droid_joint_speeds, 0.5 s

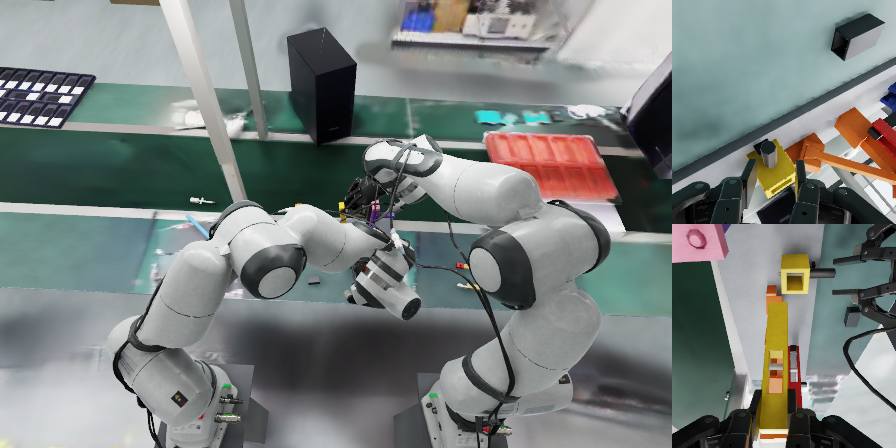R joints 5 13 19 -122 50 136 71, 518 -16 236, -5 61 -79, -100 -8 0, 24. L joints -38 43 -25 -111 81 105 72, 434 -41 63, 68 46 -57, -8 82 57, 36. Camera -132 6 1185, 53 0 -85, 4 -100 2

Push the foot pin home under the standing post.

[0.00, 0.00, 0.00, 0.00, 0.00, 0.00, 0.00, 0.99, 0.01, 0.02, 0.01, 0.01, 0.02, 0.01, 0.00, 0.60]
